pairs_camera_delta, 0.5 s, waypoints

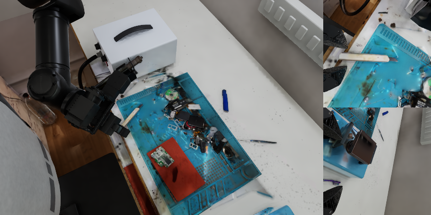R 249 382 381, 48 -27 83, 78 56 -27, 92. L -139 72 762, 16 27 95, 83 48 -28, 35. Camera 710, 0 -49 -87

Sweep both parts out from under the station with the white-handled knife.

L: position x=+0 y=+0 z=+0 rotation rx=+0.0 ry=+0.1 rz=+0.3 grip=-35
